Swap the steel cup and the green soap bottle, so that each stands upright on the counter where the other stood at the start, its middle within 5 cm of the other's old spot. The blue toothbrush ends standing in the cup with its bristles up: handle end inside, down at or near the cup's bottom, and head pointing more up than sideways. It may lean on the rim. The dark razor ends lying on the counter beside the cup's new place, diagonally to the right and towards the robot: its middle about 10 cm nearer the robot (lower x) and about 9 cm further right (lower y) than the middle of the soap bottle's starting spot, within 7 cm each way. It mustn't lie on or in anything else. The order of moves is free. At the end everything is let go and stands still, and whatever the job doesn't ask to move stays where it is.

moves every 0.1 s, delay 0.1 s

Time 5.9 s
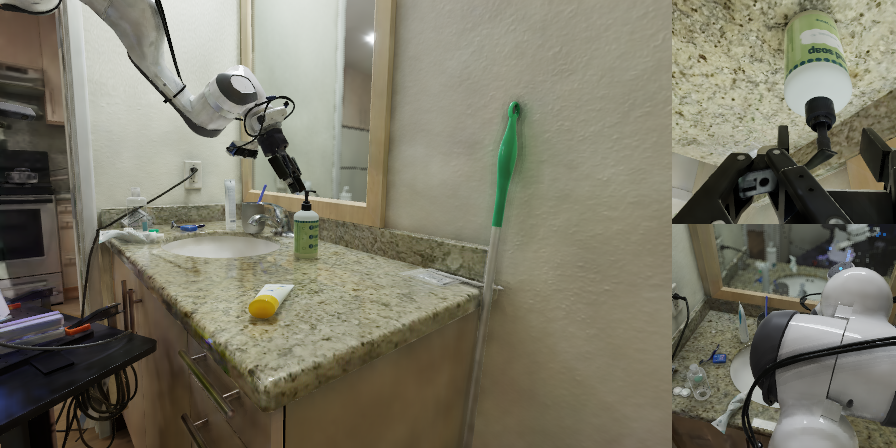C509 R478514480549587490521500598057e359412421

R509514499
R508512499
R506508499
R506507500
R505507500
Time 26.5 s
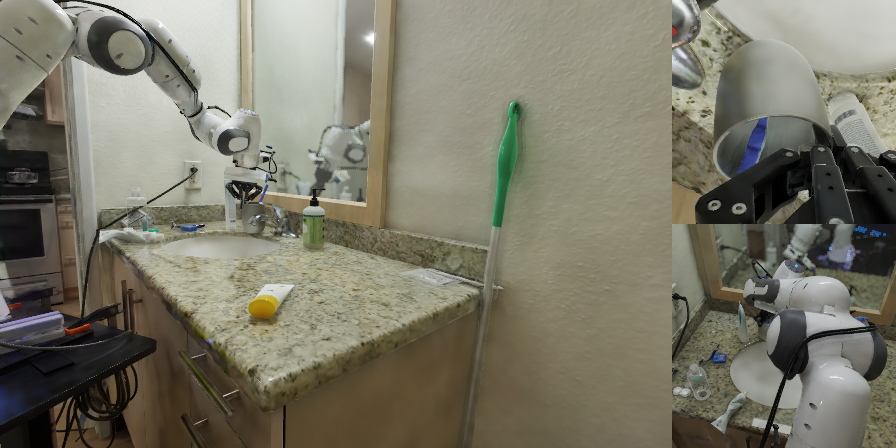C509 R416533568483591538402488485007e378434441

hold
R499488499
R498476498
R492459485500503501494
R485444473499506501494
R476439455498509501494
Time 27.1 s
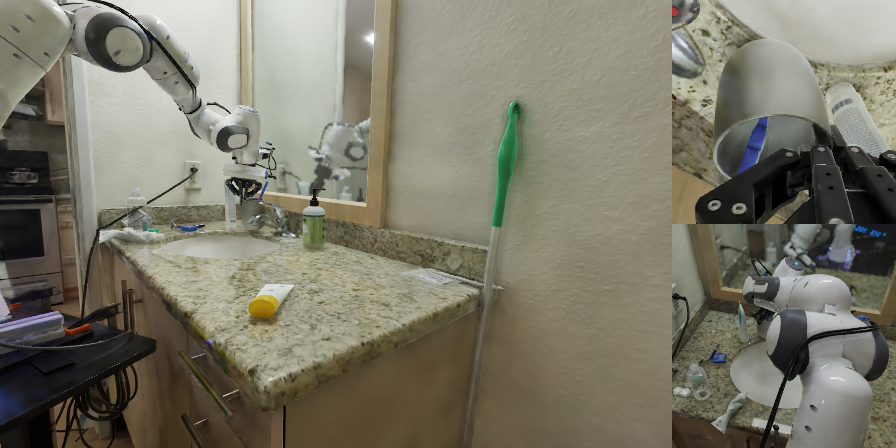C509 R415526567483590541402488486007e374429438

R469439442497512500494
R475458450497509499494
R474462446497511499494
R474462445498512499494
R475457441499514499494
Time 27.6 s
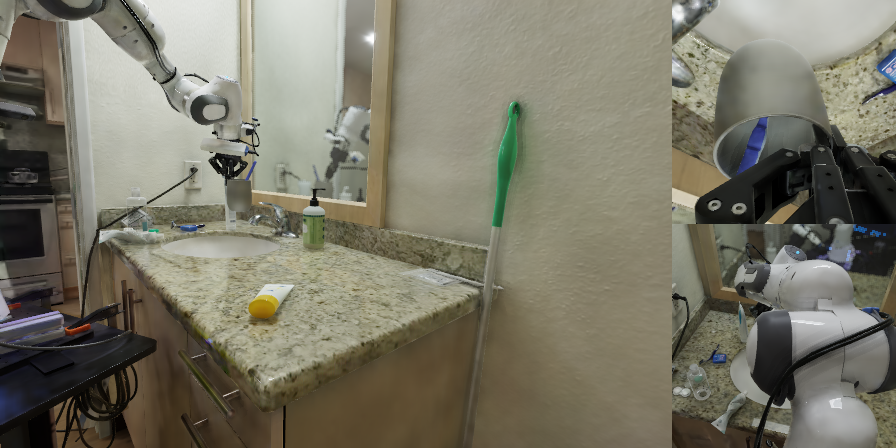C509 R405509551486590541401486498007e357414426

R477451436499515498494
R484453437499514497494
R489458440499512497494
R494463444499511498494
R497471460500508499494
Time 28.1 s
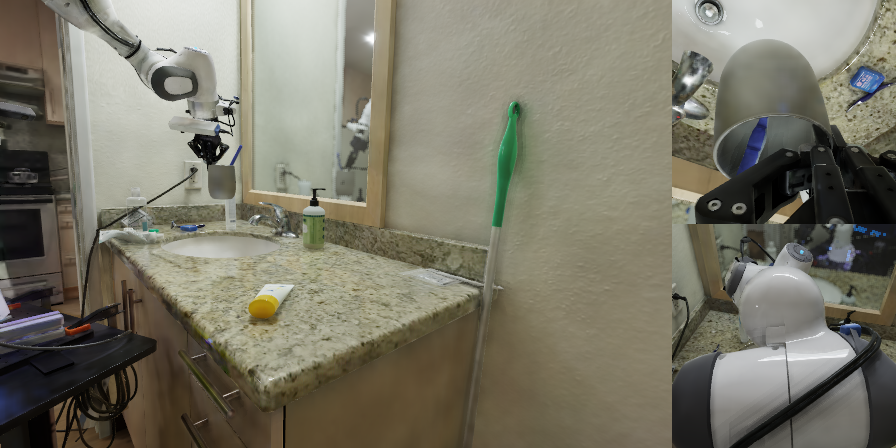C509 R399498530495591541402488515007e333406414

R503474463501507500494
R507475464502508500494
R511474461502508500494
R508475469502506500494
R510476469502506500494
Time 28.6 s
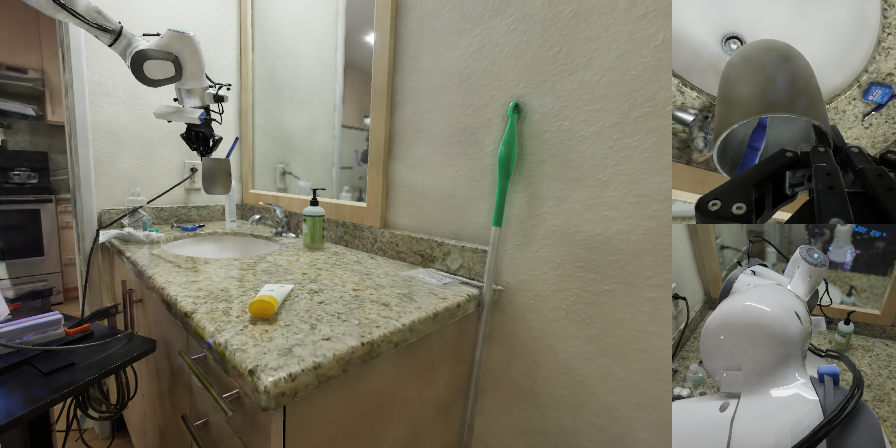C509 R403494515500591540404488527007e320405408

R512477468502506500494
R517479464502506500494
R514480472502505500494
R516482473503505500494
R519483473503505500494
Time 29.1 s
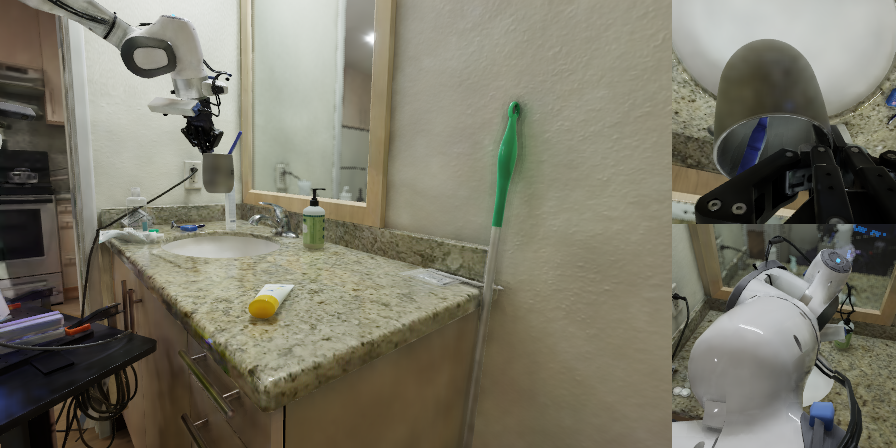C509 R410492502505592540408489537007e314406405

R523484469503505500494
R519484476502503500494
R522486478502504500494
R525489479502505499494
R531492477502506499494
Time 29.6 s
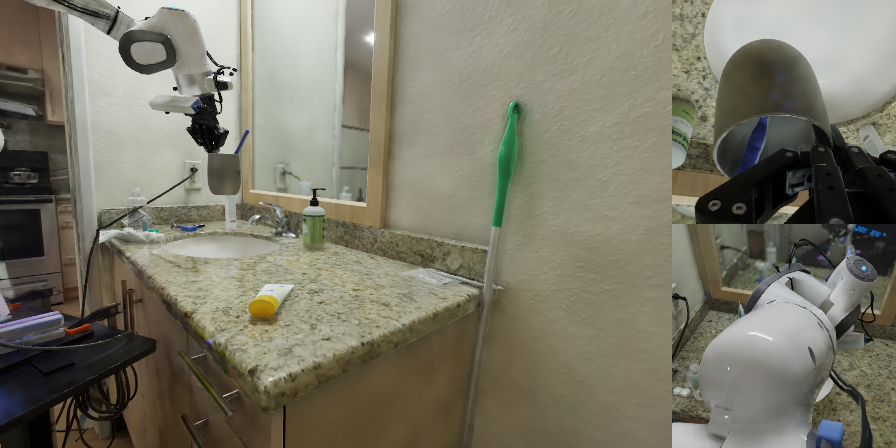C509 R418493491508591540412487545007e314406404

R527492482501504499494
R532496487501504498494
R538501491501505498494
R545506492501506498494
R540506496500505499494
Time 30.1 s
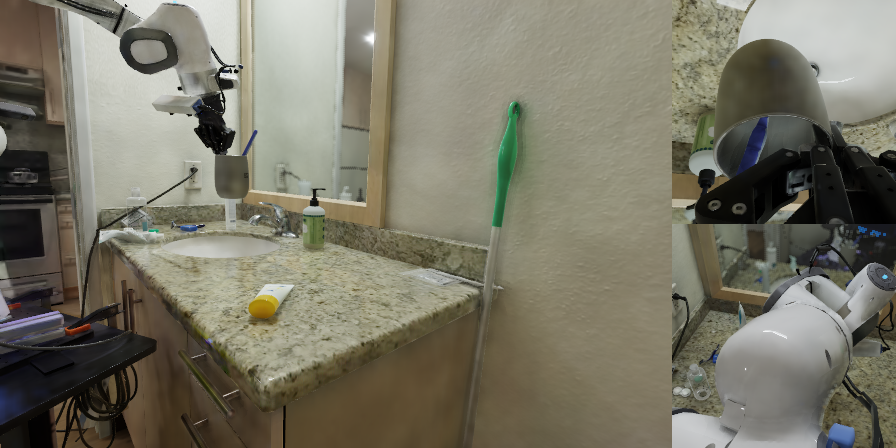C509 R428495482512591540416488554007e317405405

R543510500500505500494
R546511506500506500494
R551512509501507500494
R544507511501506500494
R546510514501506500494
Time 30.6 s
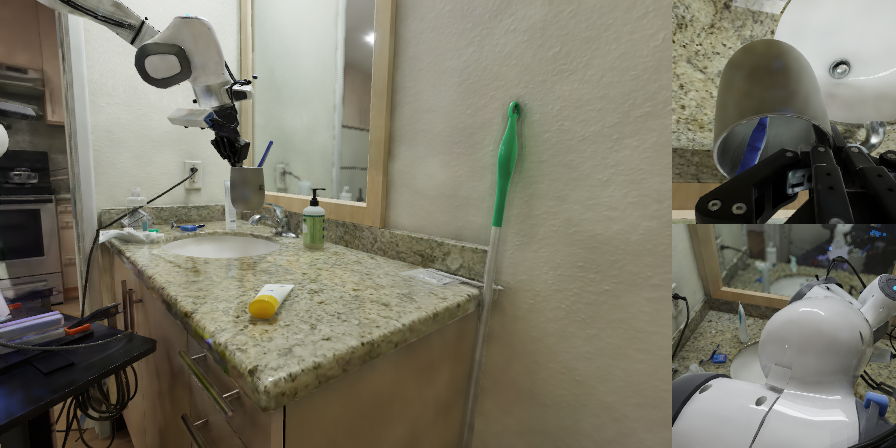C509 R440503479516591538422488561007e327405407

R548512516501506500494
R551515518501507500494
R544511518501505500494
R545514519501505500494
R548515519501506500494
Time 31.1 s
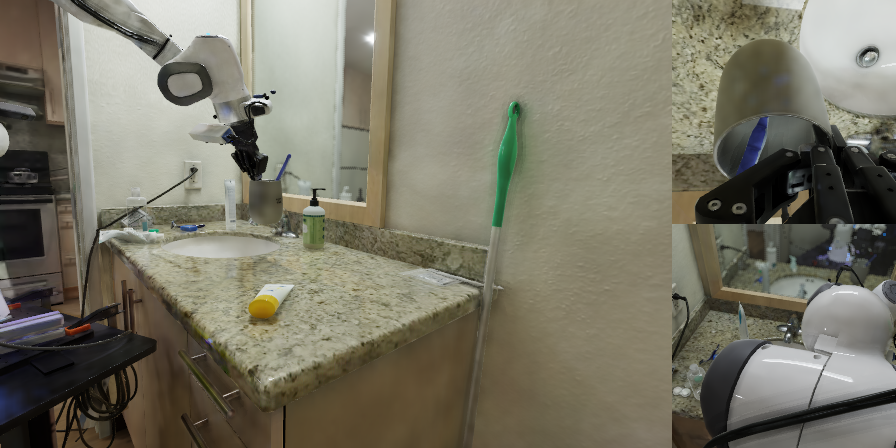C509 R451510480519591537427488567007e342406410

R551518520500507500494
R545514518501506500494
R546517519501506500494
R546519518501506500494
R546520517501506499494
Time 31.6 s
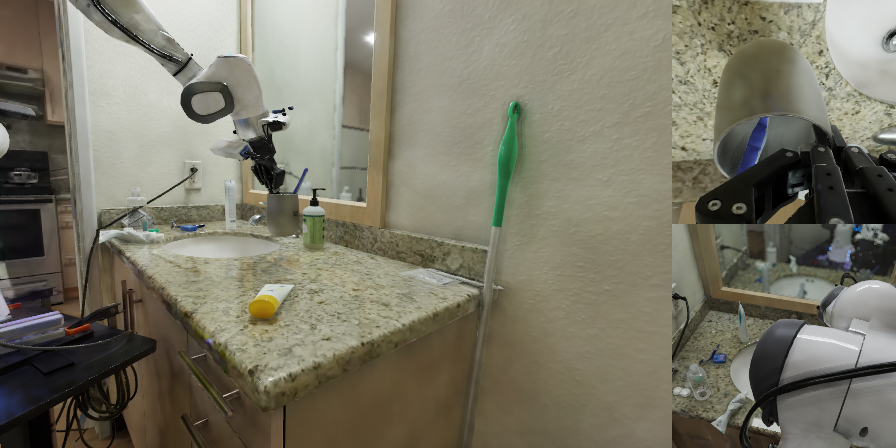C509 R463519483522591535433488573007e355409412

R539516516501504499494
R532516516
R527515516500502499494
R523513515
R521511514
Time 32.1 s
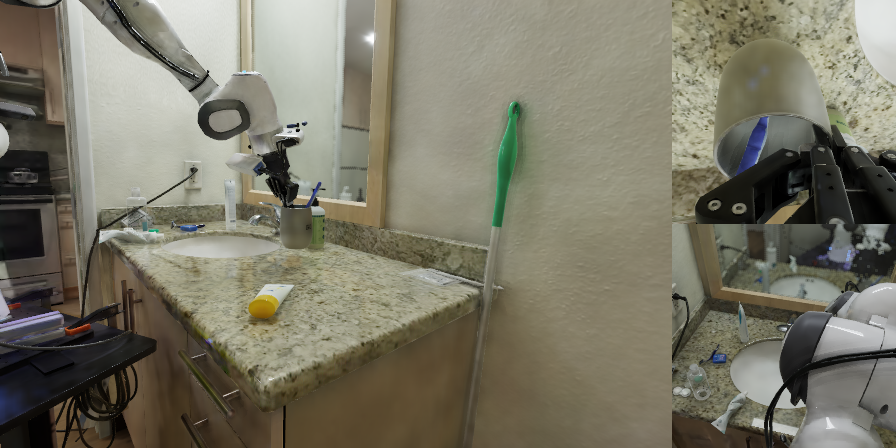C509 R471527484523591535437487576007e365413413

R518509513
R516508512
R515507511
R514507511
R514507511
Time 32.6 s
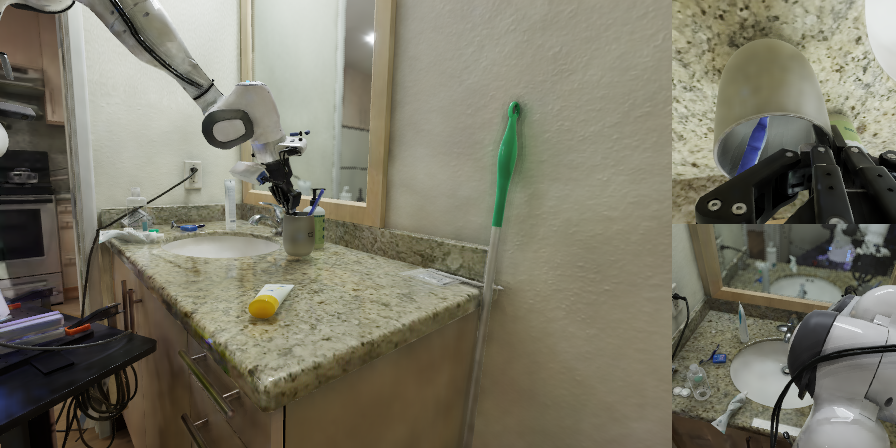C509 R472531485523591535437487577007e368415414

R514506511
R514504511
R514501511
R513501510
R513501510
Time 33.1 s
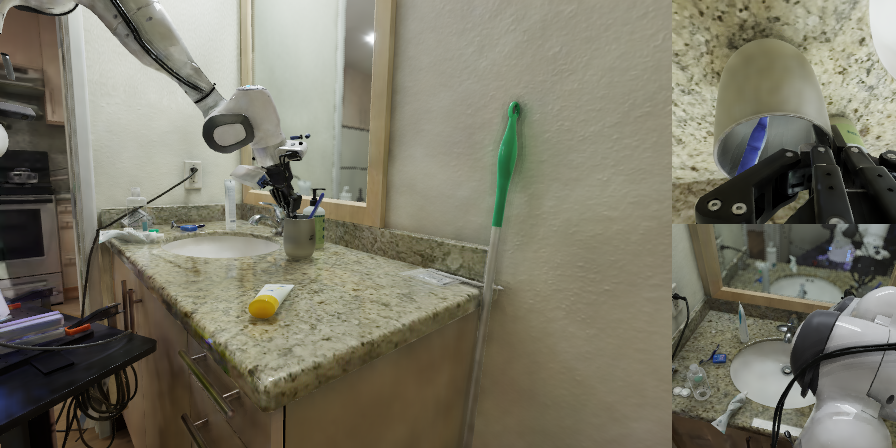C509 R472532485523591535437487577007e370416415

R513501510
R511500509
R508500507
R504500504
hold
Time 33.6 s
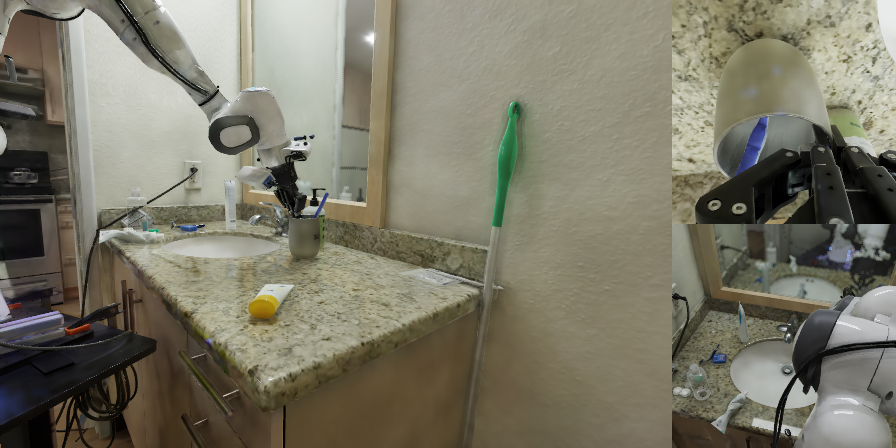C509 R476533488525591535436488576007e372417416

R499500498
R497500497
R497500497
R497500497
R497500497
R497500497
R497500497
R497500497
R497500497
R497500498
R497500498
R497500498
R497500498
R497500498
R497500498
R497500498
R498500499
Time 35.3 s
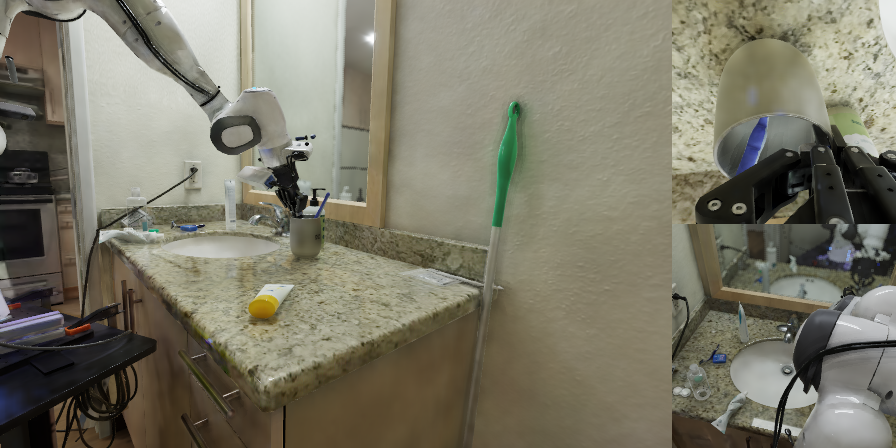C509 R476533488524591534437488576007e372418416

hold
hold
hold
hold
R500500500500501500522
R500500500500501500522
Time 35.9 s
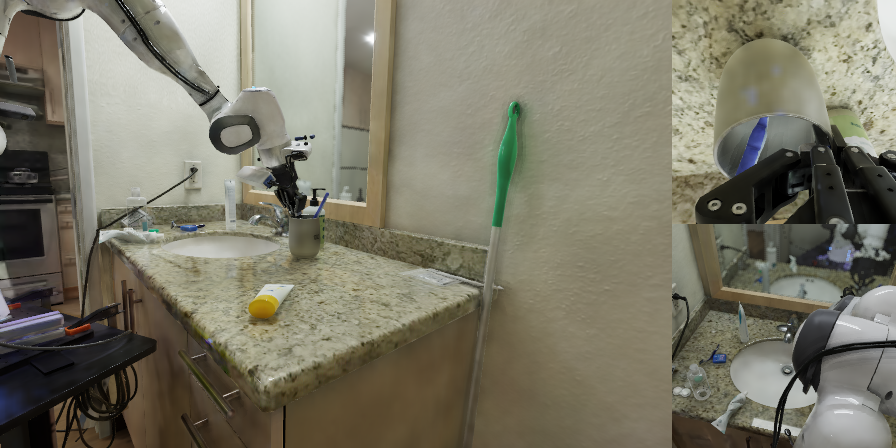C509 R475533487524591534437488577007e372417416

R500500500500501500522
R502499501500500499512
R503497502
R504496502
R504496502
R503497502
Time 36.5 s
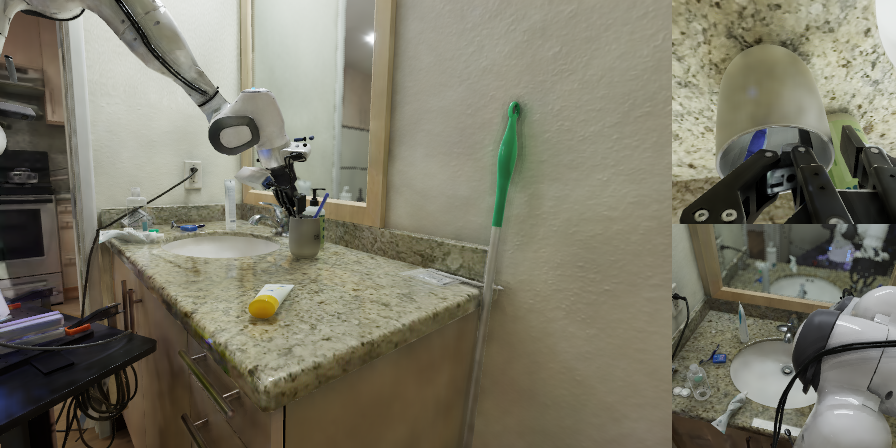C509 R475533487524591534437488577029e372417416

R503498502
R503499502
R502500502
R499490498
R496481494
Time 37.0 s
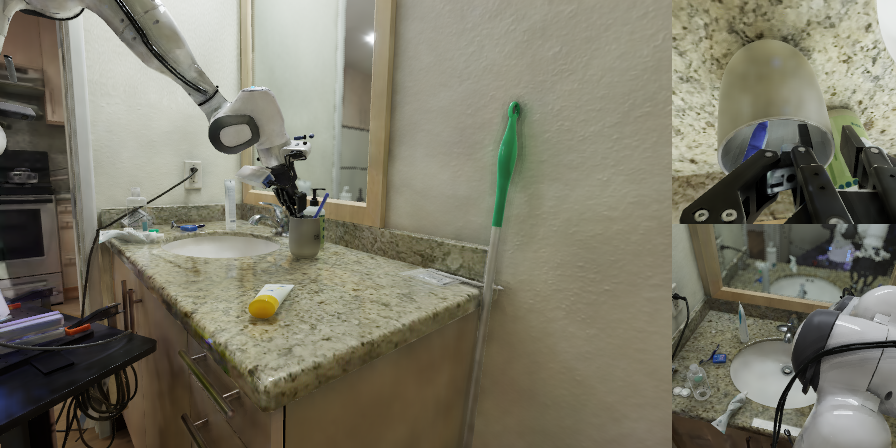C509 R475532487525591534437488577029e370416416

R494462496500501499504
R490447498500501498505
R491440512499503496514
R493439526497504494511
R497449539497505493520
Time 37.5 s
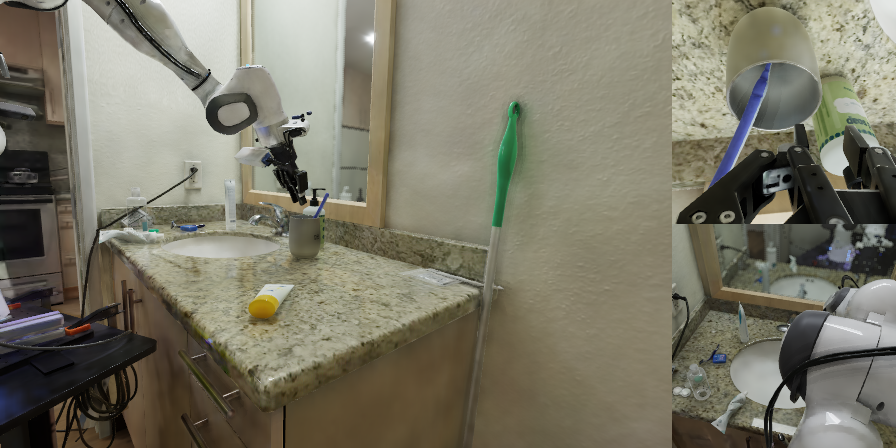C509 R476514489532589533439493579042e364413415

R501458548498504493511
R505478538498503495513
R507493524499502498505
R509504513
R511509509499501500500
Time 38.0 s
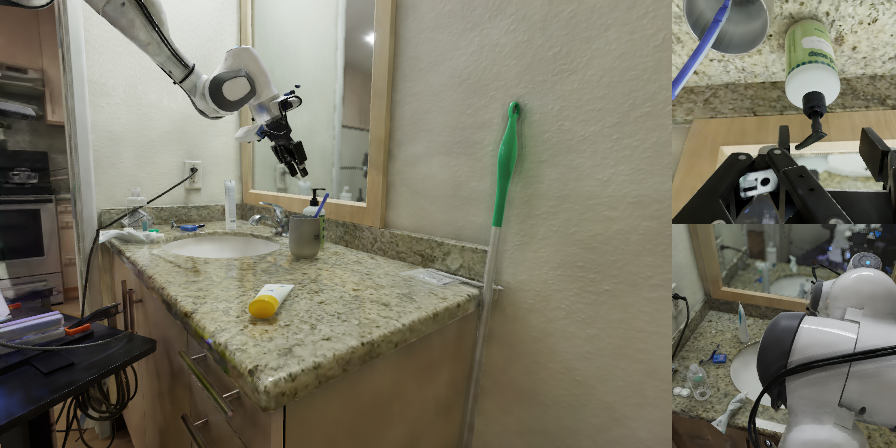C509 R475501502541586530442499581056e359411417

R512511511
R509510511
R507509511
R506508509
R505507507
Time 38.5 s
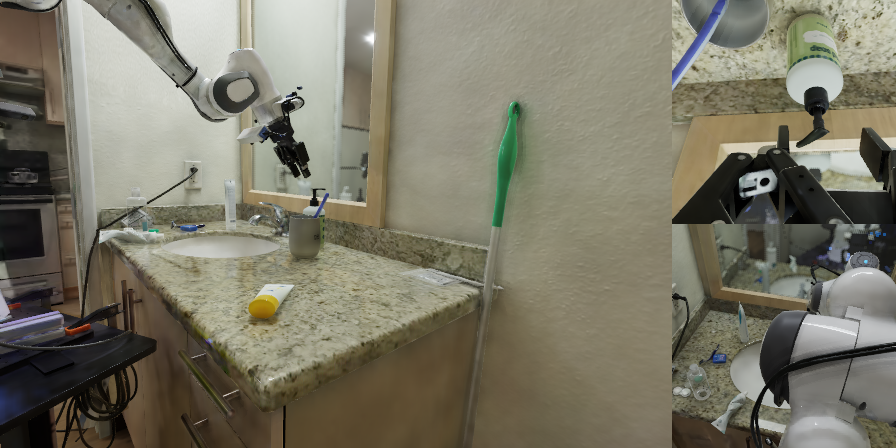C509 R477502503541586529442500582056e361412419

R505507506
R505507505
R504507505
R503506504
R502503502
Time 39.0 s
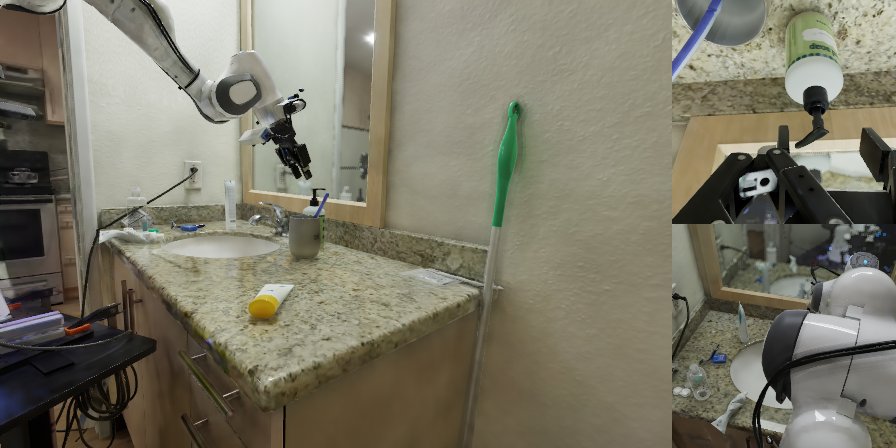C509 R478504505541586529442500582056e362413419

hold
R499498499
R498498498
R498499498
R498499498
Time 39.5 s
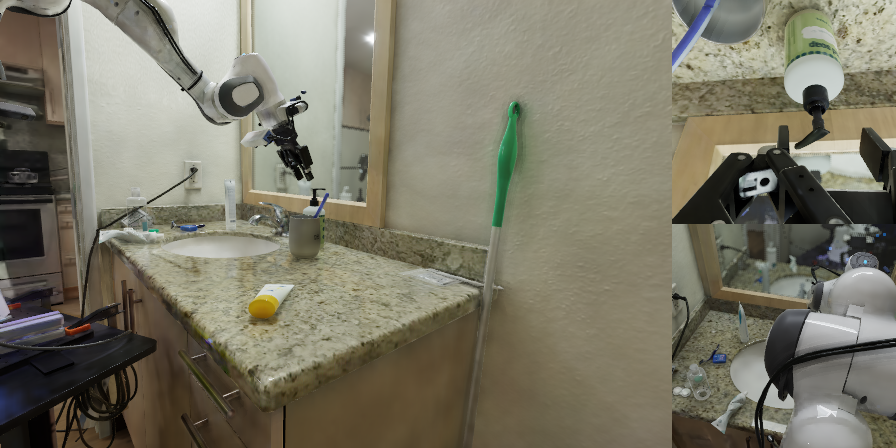C509 R479504505541587529442500582056e363414420

R498499498
R498499498
R498499498
R498498498
R498498498
R498499498
R498499498
R498499498
R498499498
R498500499
R498501499
R498501499
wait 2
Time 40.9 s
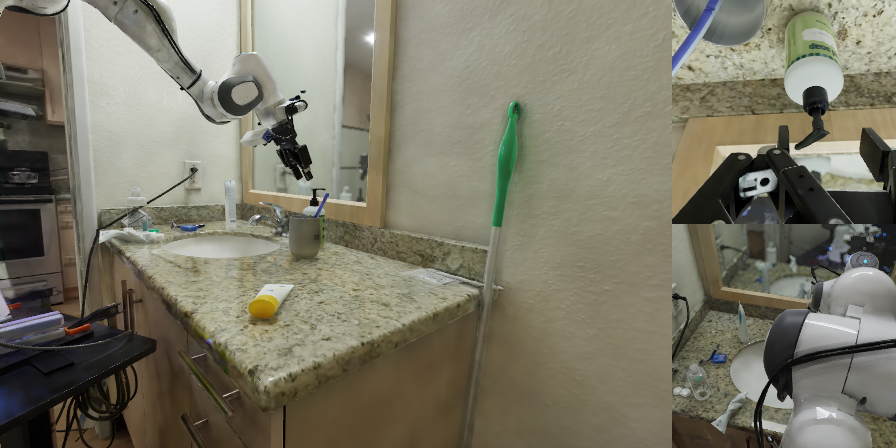C509 R478504505541587529442500582056e363414420

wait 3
R504507503
R507515506
R513525509
R517532513
R518531515
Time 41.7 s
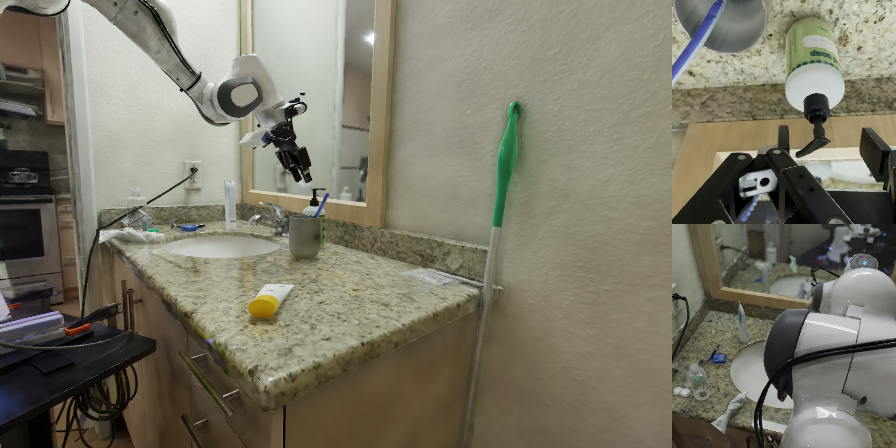C509 R478508504540587528442500582056e364414420

R520529517
R521525518
R521521517
R520518516
R517514515
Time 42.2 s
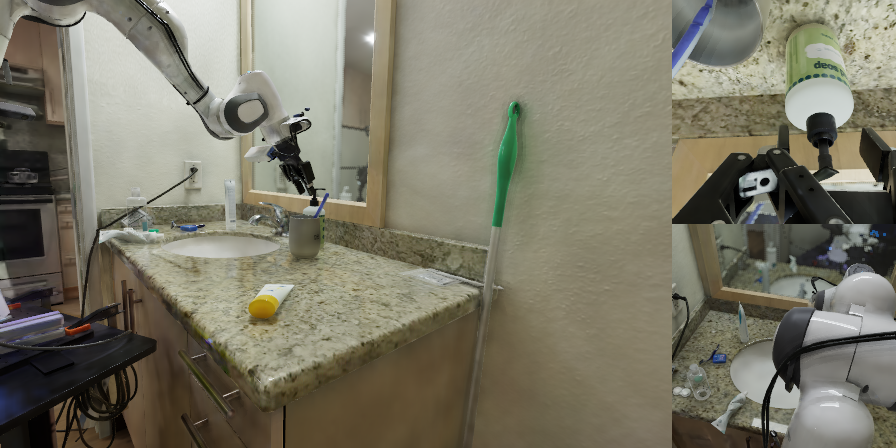C509 R481516506540587528442500582056e369418423

R516512514
R515512513
R515512513
R516514513
R516514513
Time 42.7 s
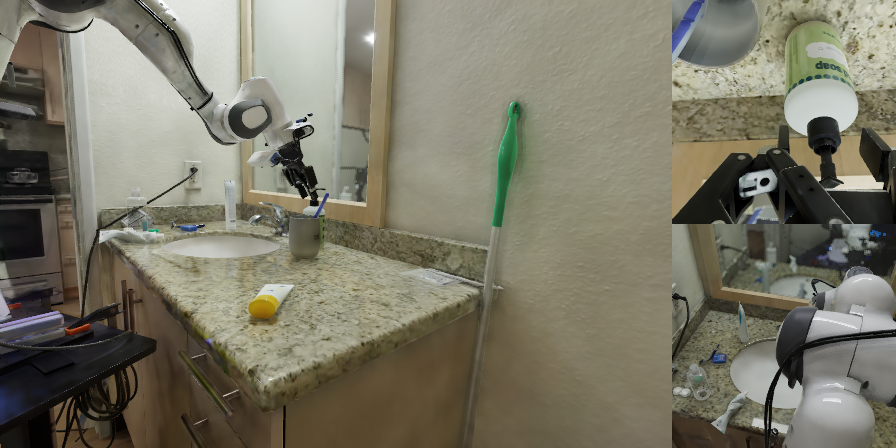C509 R483519508540587528442500582056e371419425

R515511512
R513509511
R512507510
R511505510
R511505509
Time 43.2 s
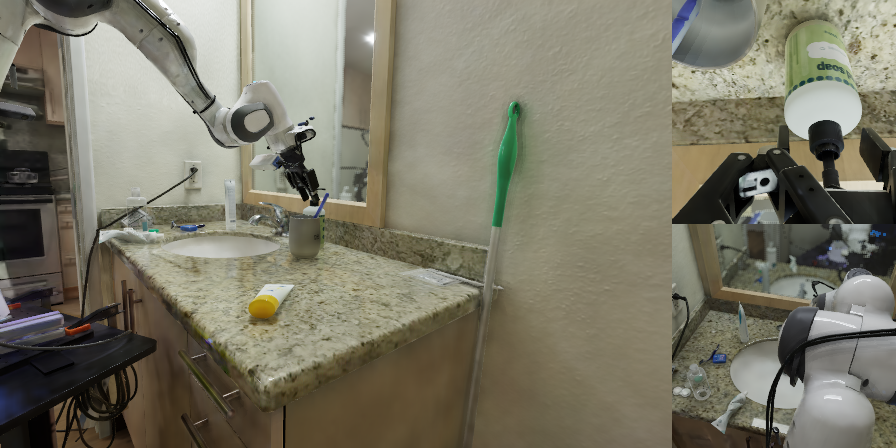C509 R484520508540587528442500582056e373421426

R510505508
R508505506
R505503503
R502501501
hold
